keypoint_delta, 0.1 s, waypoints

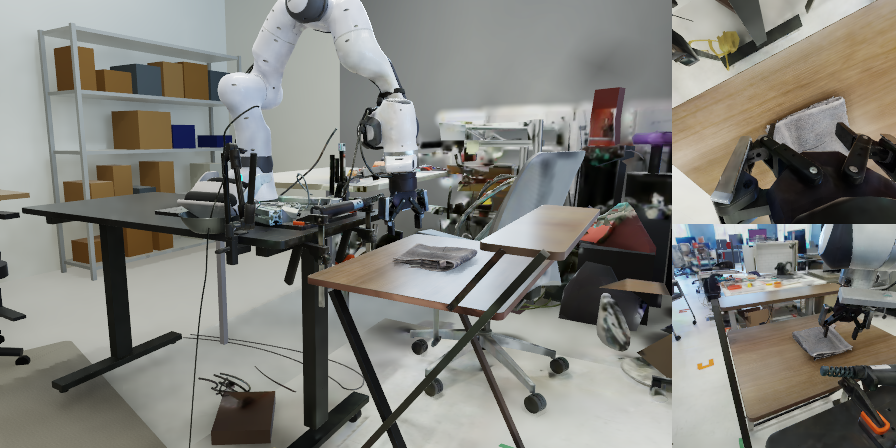R 186 249 1305, 9 100 4, 83 -10 55, 89. Camera 320, 0 17 99, 100 0 0

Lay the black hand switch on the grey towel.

R469462524486501535511499483
